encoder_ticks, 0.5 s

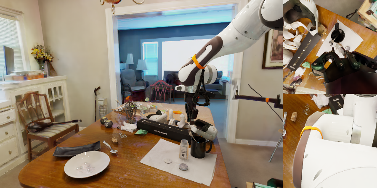R joints -28 0 -14 -131 1 133 -75, 384 -353 199, 0 -2 -100, -52 86 -2, 32. Camera 225 542 535, 45 -87 -20, -89 -46 -1
1726,2048,1888,561,2062,3559,1198,32

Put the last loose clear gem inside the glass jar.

1694,2118,1877,632,2069,3552,854,32
